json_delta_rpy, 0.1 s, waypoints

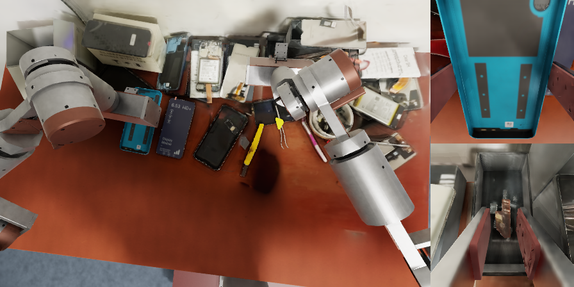R 704 -20 34, 61 0 -79, 0 -100 0, 21. L 509 310 84, 0 1 -100, -11 -99 -1, 76. Camera 399 61 661, 11 9 -99, 9 -99 -8

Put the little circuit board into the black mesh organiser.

{"right": {"position": {"x": 0.1, "y": -0.1, "z": 3.4}, "rotation": {"roll": 0.0, "pitch": 0.1, "yaw": 0.1}, "grip": 0.23}, "left": {"position": {"x": -0.2, "y": 0.2, "z": -0.2}, "rotation": {"roll": -0.1, "pitch": 0.2, "yaw": -0.5}, "grip": 0.84}}
